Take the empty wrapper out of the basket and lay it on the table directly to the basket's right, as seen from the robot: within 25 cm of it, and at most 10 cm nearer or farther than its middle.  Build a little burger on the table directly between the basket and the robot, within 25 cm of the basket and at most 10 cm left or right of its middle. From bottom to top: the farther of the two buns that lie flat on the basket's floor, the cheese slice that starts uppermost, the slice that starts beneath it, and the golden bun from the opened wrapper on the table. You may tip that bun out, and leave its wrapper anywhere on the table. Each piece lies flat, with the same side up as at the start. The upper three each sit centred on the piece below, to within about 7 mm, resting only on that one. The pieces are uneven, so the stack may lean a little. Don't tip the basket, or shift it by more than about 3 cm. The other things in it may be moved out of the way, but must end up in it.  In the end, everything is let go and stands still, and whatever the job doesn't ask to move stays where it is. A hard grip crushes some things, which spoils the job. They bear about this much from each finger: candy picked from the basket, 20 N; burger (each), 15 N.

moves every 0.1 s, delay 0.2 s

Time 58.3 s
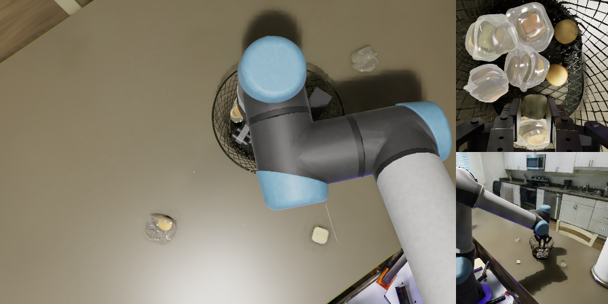C583 R511740294500600500445500416024

hold
hold
hold
R503495496
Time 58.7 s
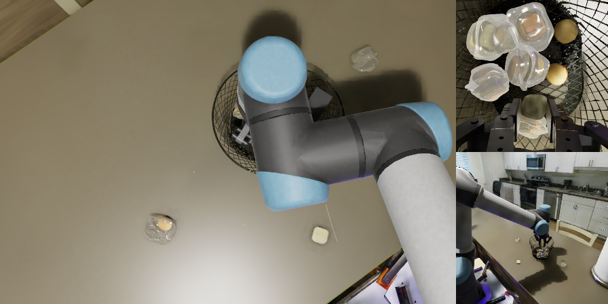C583 R511740294500600500445500416024

R511479487
R523456473
R535434455
R545419438
R549414423
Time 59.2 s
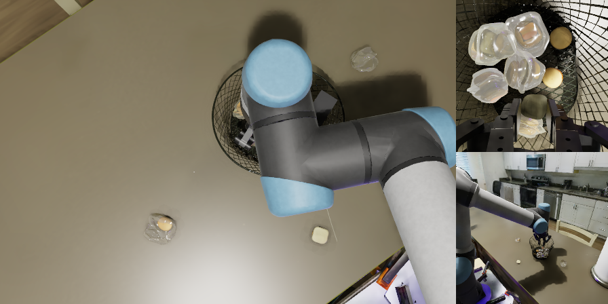C583 R514733290500600501445500416024

R548418416
R542431418
R532449433
R521468454
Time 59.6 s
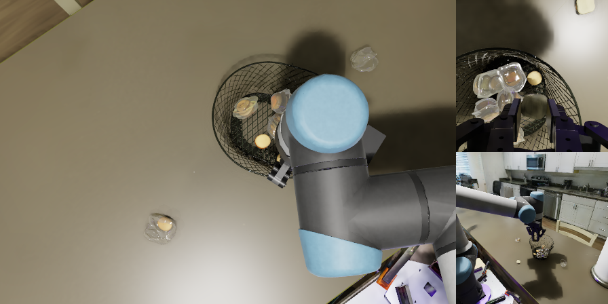C583 R525712272500600501445501416024

R513483472
R507492485
R504497493
R503499497
